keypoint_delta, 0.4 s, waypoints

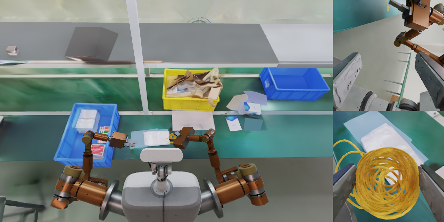R 71 1206 569, -65 67 35, 51 5 86, 49. L -190 1136 483, 94 33 -8, 33 -94 -3, 47. Camera 1380, 2 84 55, 100 -2 0

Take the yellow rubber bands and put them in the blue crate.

R393475439502491491444485424 L501500499498505501501496500
